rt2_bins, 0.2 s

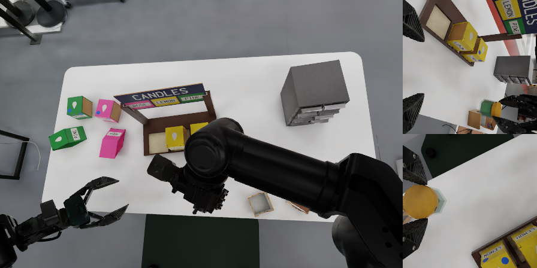R 311 -128 161, 0 -1 -100, 91 -41 0, 53. L 298 148 133, 44 -76 -49, -86 -51 3, 78. Camera 305 -201 861, 24 16 -96, 4 -99 -15

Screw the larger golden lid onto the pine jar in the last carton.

0 121 105 127 129 129 179 226 132 154 135 132 126 158 45
